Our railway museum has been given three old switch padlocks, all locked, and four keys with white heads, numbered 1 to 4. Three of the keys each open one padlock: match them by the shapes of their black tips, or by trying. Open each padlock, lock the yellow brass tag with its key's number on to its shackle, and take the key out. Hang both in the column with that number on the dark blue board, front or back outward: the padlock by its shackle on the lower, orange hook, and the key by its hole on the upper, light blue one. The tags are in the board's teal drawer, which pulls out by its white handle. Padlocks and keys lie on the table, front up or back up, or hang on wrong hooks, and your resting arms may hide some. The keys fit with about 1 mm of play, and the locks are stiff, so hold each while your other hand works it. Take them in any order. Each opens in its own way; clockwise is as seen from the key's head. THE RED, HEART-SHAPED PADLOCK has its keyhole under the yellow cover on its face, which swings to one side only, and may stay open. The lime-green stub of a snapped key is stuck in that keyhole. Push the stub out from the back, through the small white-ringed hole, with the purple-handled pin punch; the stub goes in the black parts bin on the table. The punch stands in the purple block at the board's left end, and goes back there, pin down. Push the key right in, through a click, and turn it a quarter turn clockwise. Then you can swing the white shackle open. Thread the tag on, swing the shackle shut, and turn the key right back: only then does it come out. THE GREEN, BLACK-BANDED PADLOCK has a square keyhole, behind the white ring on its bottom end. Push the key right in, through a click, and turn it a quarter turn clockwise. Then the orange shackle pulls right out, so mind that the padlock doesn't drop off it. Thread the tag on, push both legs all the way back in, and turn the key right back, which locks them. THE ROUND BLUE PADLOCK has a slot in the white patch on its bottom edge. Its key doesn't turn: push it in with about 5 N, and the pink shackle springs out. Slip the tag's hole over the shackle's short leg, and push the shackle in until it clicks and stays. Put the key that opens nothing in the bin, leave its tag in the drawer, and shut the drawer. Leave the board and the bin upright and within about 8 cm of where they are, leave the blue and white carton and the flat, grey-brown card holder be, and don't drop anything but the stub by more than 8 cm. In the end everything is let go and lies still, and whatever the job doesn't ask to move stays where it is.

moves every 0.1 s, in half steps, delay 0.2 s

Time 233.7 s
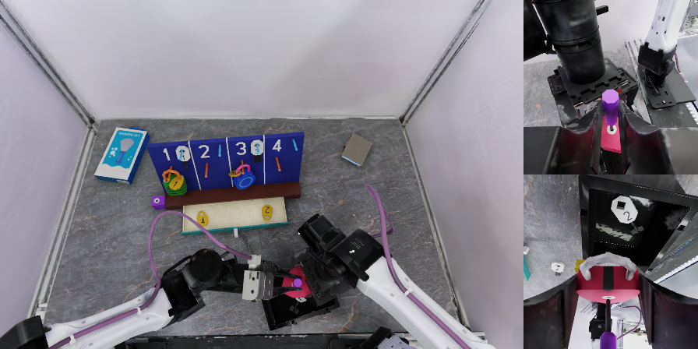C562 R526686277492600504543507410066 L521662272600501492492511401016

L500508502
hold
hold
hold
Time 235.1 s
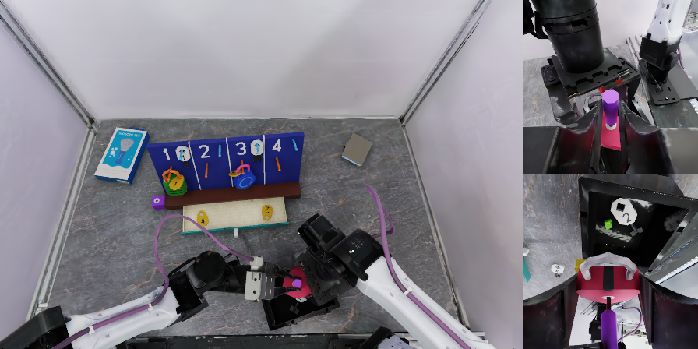C562 R526686277493600504543506410066 L522668272600501492492511401016

L499506502
hold
hold
hold
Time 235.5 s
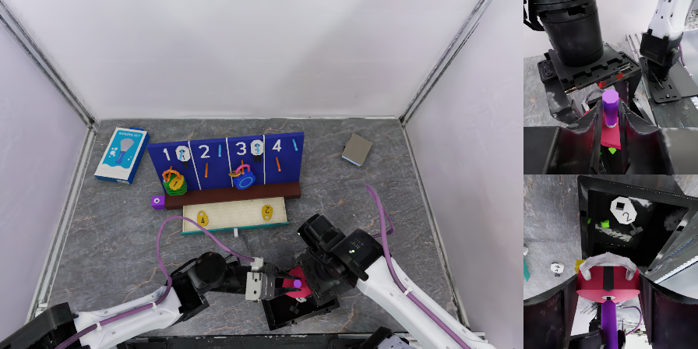C562 R526686277492600503543506410066 L522669272600501493492511401016

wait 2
L498496500502502500490
L500488500
L500482498504502499490
L500474498505502497490
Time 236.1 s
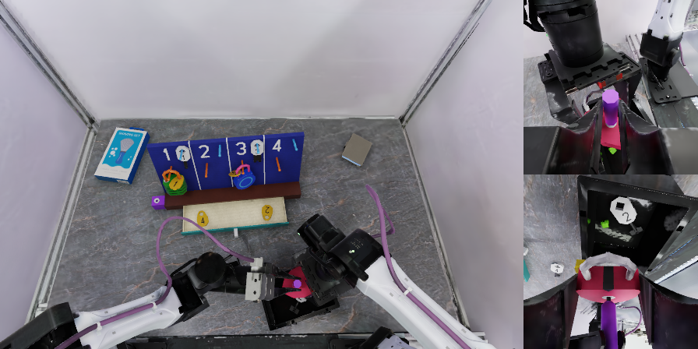C562 R526687277493600503543506410066 L522669272600501492492511401016

L499460496504502499490
L497444495
L494428493502500500490
L494418493501500498490
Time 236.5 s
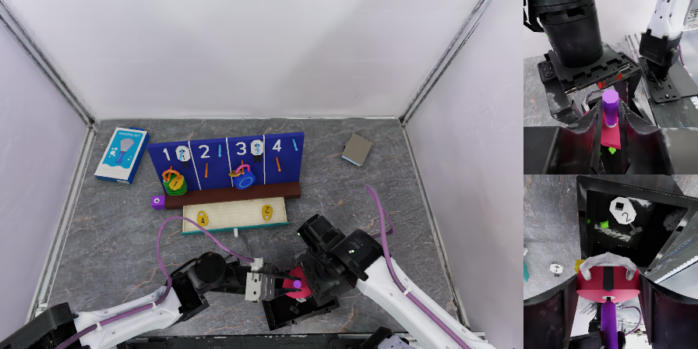C562 R526687277492600503543506410066 L522667272600502492492511401016

L495436497
L498460500
L498478500
L498484500
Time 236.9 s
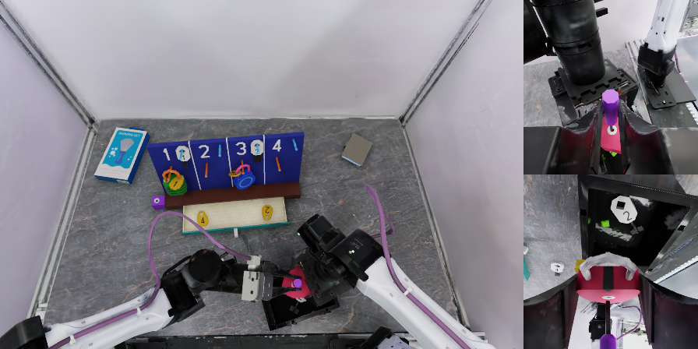C562 R526687277492600504543507410066 L521660271600500492492512401016

L500478502
L500476502
L500476502
L499476502
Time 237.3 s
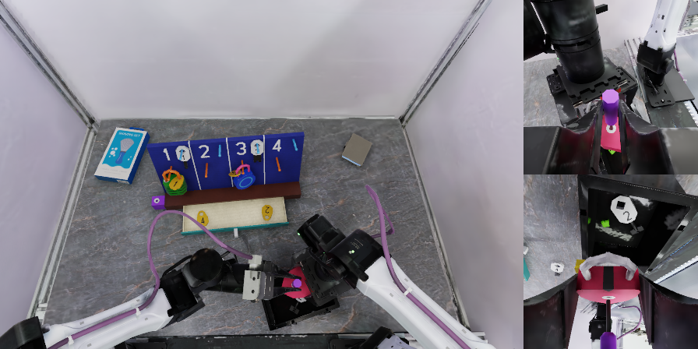C562 R526687277492600504543507410066 L521660271600502492492510401016

L498486500
hold
hold
hold
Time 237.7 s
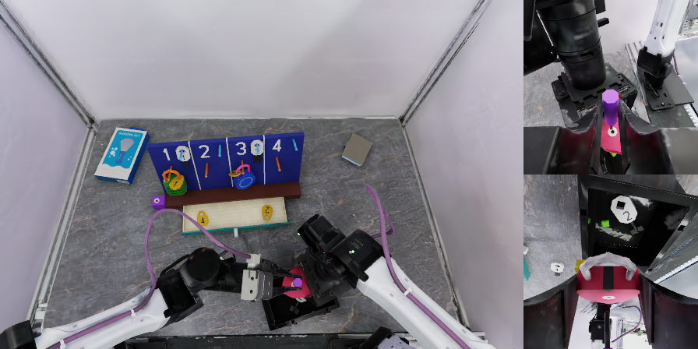C562 R526687277492600504543507410066 L521657271600500492492512401016

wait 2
L500490500
L500478498
L495482497499502502490
L488488494497502503490
L455504502495500503490
L425516513493498504490
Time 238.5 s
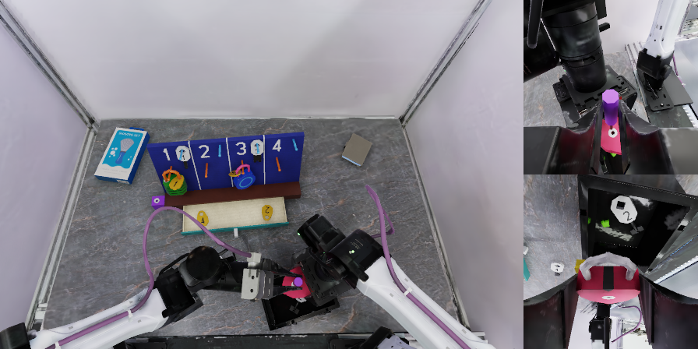C562 R526687277492600504543507410066 L521655271600501492492511401016

L382528533493490504490
L357538547491486504490
L347542558493482504490
L350544563492480502490
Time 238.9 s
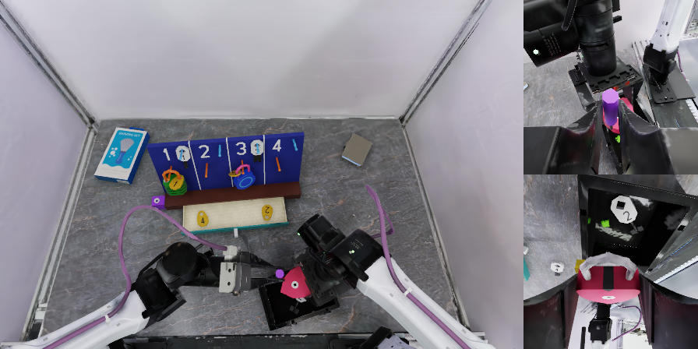C562 R526687277492600504543507410066 L502655280600500504504512401016

L356548568494478501490
L360552571497478503490
L361552583497472503490
L361550592499468502490
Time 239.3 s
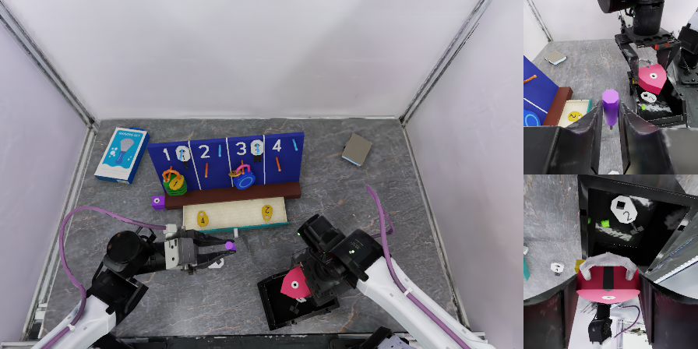C562 R526687277492600504543507410066 L477659296597500525525511404016

L361558600497466503490
L360568606493464504490
L361570610492462502490
L362560614494460501490
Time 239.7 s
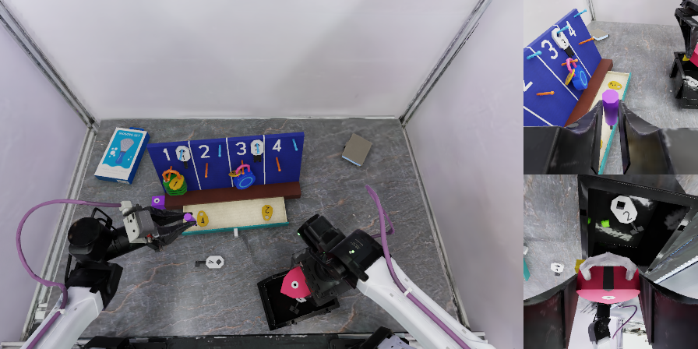C562 R526687277492600504543507410066 L455666313588502547546508412016

L368550615496462501490
L374550611496464501490
L404548590496474501490
L430548570494482499490
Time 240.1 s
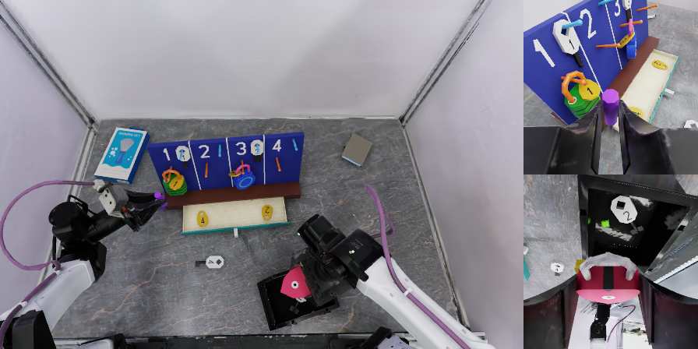C562 R526687277492600504543507410066 L433676331575506565565502424016

L465540537496492501490
L484534518
L495534503
L499538502
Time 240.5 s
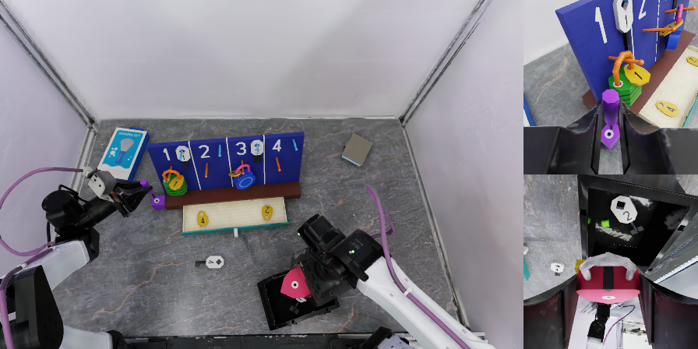C562 R526687277492600504543507410066 L424682339570508571571499430016

L498534500
L499530496
L501522494
L503520493
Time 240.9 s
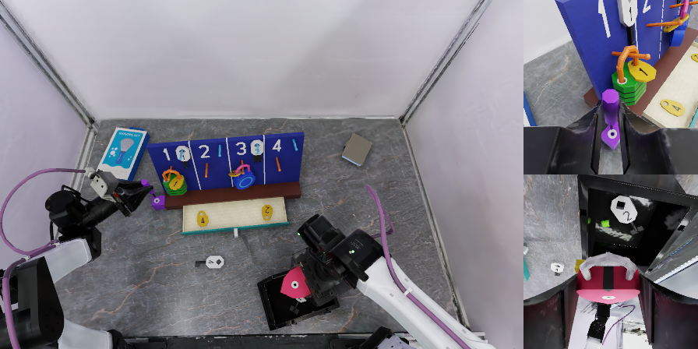C562 R526687277492600504543507410066 L424684340570508571571500430016

L502522491
L502524491
L500522492
L503518495
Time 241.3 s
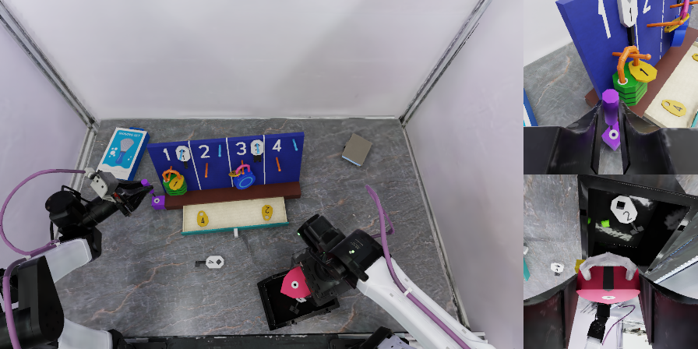C562 R526687277492600504543507410066 L424684340570507571571501430016

L501508498
hold
hold
hold
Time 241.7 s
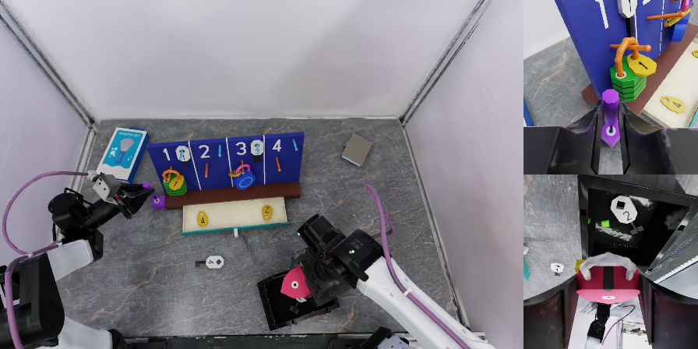C562 R526687277492600504543507410066 L424686340570508571571500430016

L500506498
L500512498
L500514498
L500510500
hold
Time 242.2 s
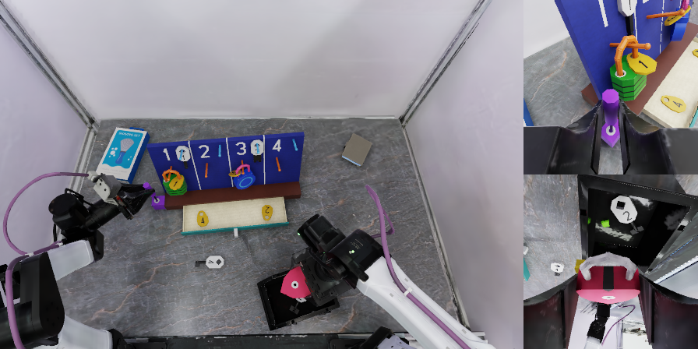C562 R526687277492600504543507410066 L424688339570508571571500430016

hold
hold
hold
hold
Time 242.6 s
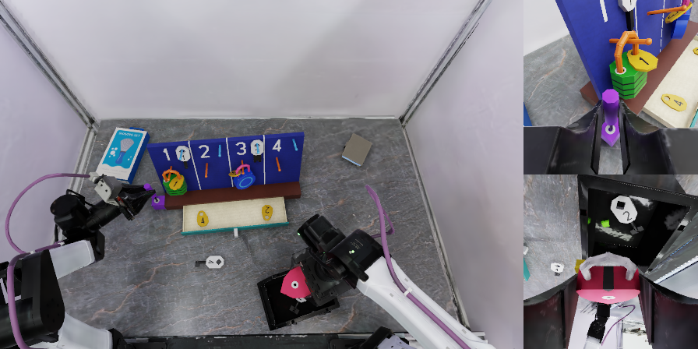C562 R526687277492600504543507410066 L424688339570508571571500430016

L498500500
L498502500
L498508500
L498514500
L498516499
L500512498
L501506498
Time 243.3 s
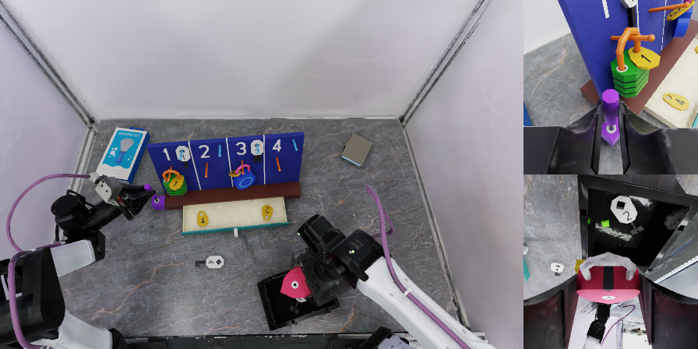C562 R526687277492600504543507410066 L424690340570508571571500430016

hold
hold
hold
hold
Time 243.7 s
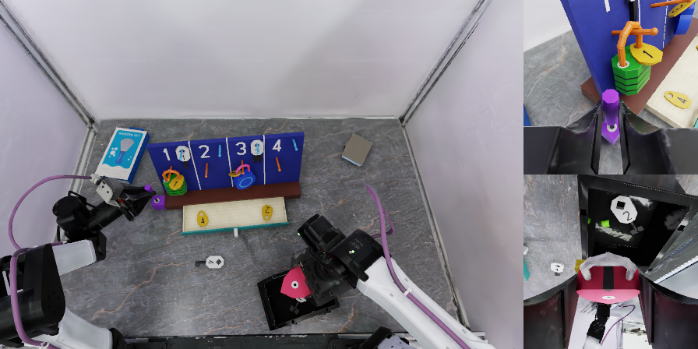C562 R526687277492600504543507410066 L424691340570508571571500430016

L501506498
L501512498
L501516498
L500518498
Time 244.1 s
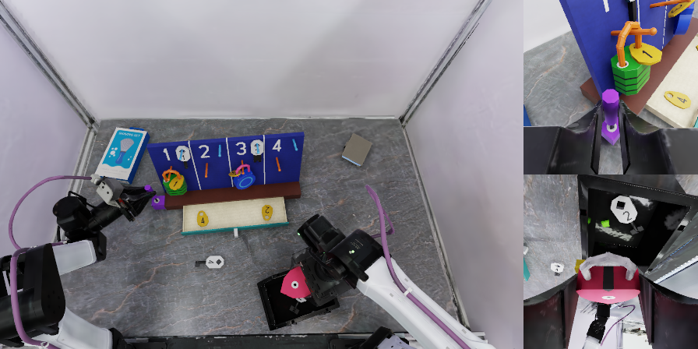C562 R526687277492600504543507410066 L424692340570508571571500430016

L500516498
L500516500
L500512498
L500506500
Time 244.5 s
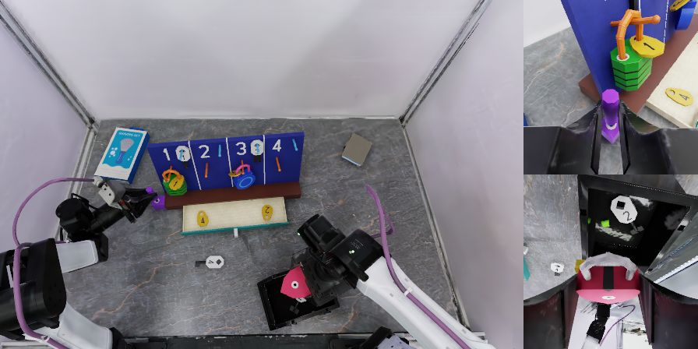C562 R526687277492600504543507410066 L424695340570508571571500430016

hold
hold
hold
hold
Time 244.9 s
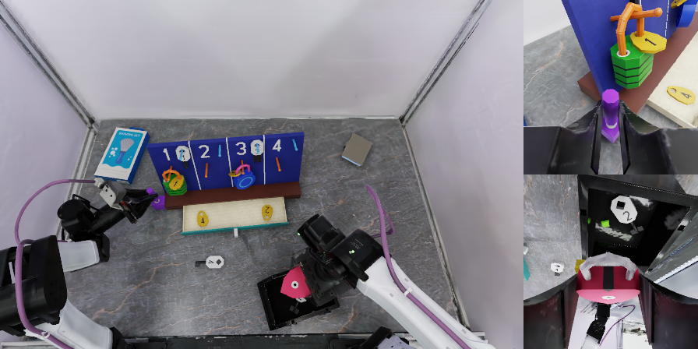C562 R526687277492600504543507410066 L424695340570508571571500430016

L500500498500500498525
L500500498500500498525
L500500498500500498523
hold
hold
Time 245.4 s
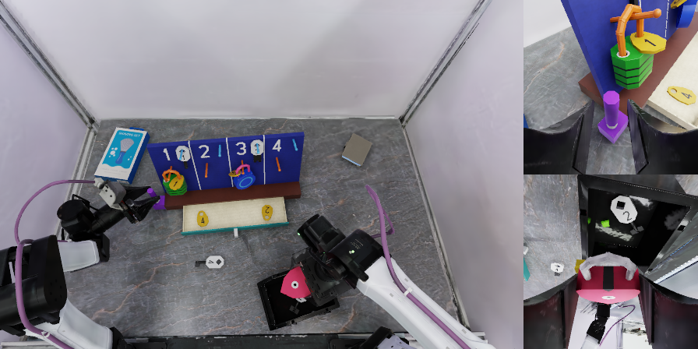C562 R526687277492600504543507410066 L424695340570507571571501430040

hold
L484490483
L468478466
L452464452
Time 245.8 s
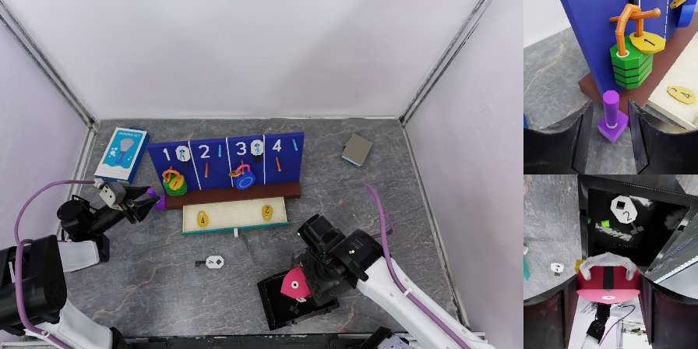C562 R526687277492600504543507410066 L423695339570507571571501430040

L451448446
L469480456496500509515
L487528468483494514515
L529582438458494522510
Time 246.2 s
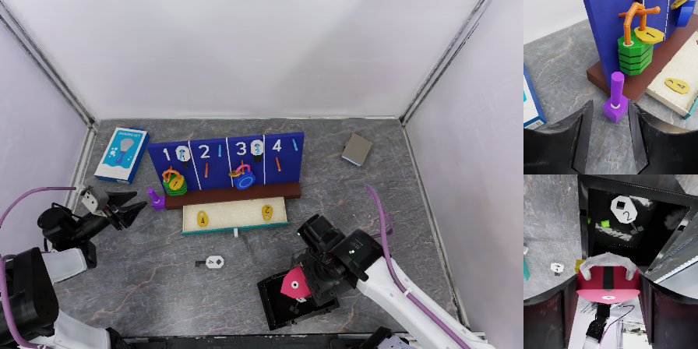C562 R526687277492600504543507410066 L413690333567507574574500433044

L555614407437492529500
L578602377431498547500
L584582366430508563500
L580558375438518576500
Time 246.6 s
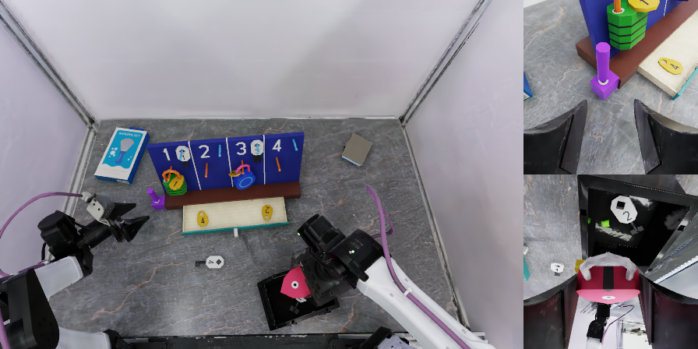C562 R526687277492600504543507410066 L420701323564529571576493435054

L574544384443526583500
L565536399446534586500
L552520416453540589500
L545514426457544590500
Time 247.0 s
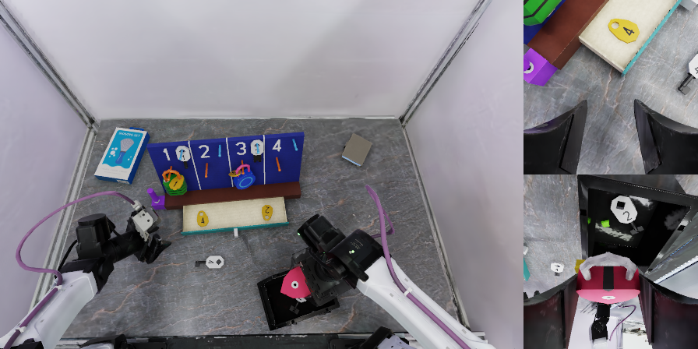C562 R526687277492600504543507410066 L439705306557568547562502422054

L539516427460548591500
L534522426458550594500
L528520428460552595500
L540514443468554585500
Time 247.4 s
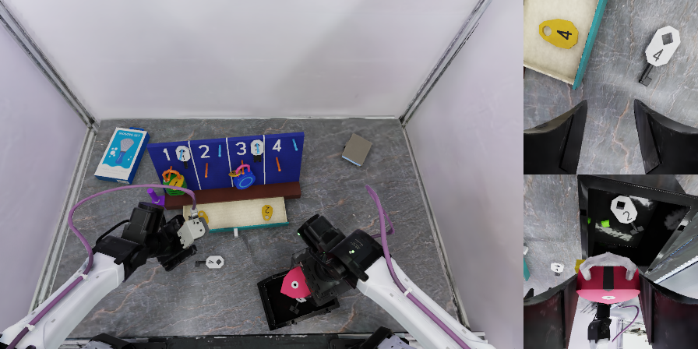C562 R526687277492600504543507410066 L451706299538590522539506408054

L552510457474554576500
L558508476486544555500
L562508492492536537500
L530498497497522523500
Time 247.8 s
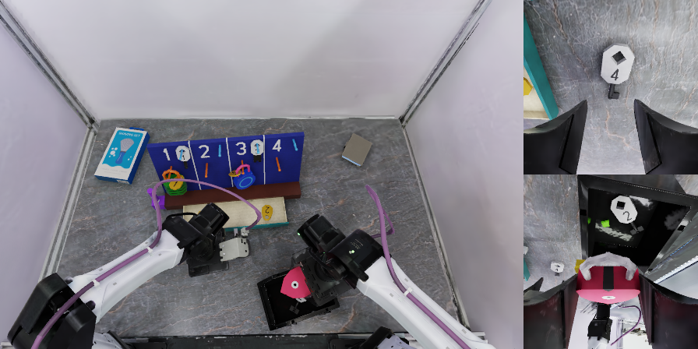C562 R526687277492600504543507410066 L464711294509600501511500401054

L506490499500512516500
L487484497501508512500
L485482495500508510500
L487482495500508510500
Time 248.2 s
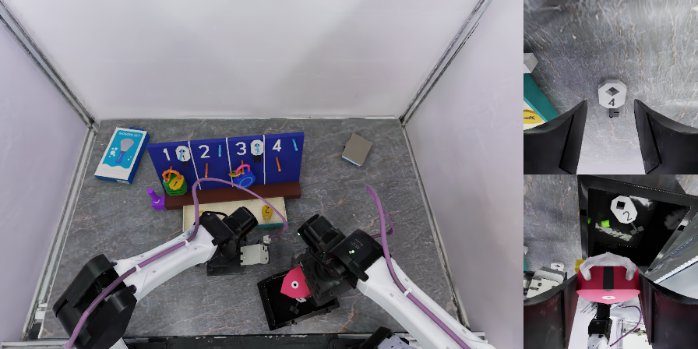C562 R526687277492600504543507410066 L470713294503600499504499400054

L489482496502508510500
L491484498502506508500
L495488497501504504500
L497492497
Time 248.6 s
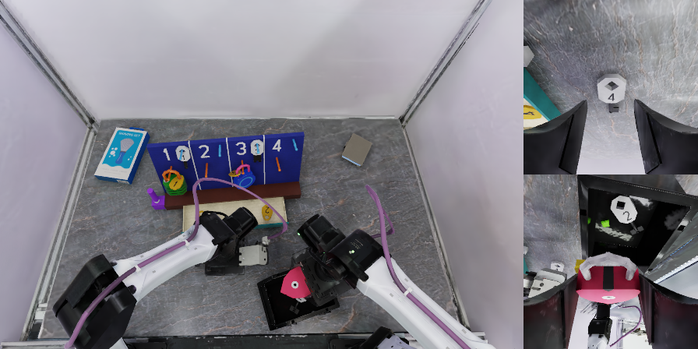C562 R526687277492600504543507410066 L468711294500600500502500400054

L500494498
L502494500
L504494501
L504494501
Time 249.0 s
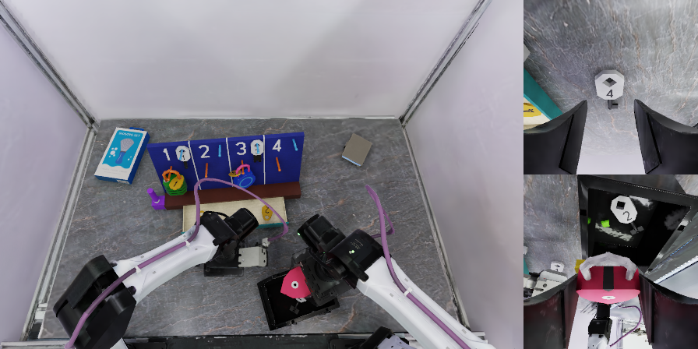C562 R526687277492600504543507410066 L468711293499600499501499400054

L505494503
L503496503
L502496501
hold
hold
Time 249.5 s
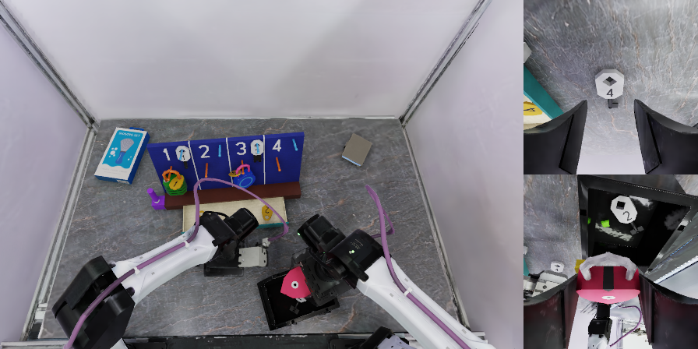C562 R526687277492600504543507410066 L468711293499600500501500400054

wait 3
L500512500
L502522501500502500500
L502528500
L502532500
L500538498
